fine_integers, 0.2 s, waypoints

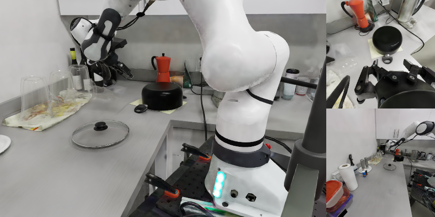R 657 -319 205, -16 -66 -73, -97 25 -2, 88. Camera -123 498 491, 52 -76 -38, -82 -57 0
65726,-31933,20477,15153,-19775,6143,8760

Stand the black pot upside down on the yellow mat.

64600,-30927,20155,15529,-19981,5637,8760
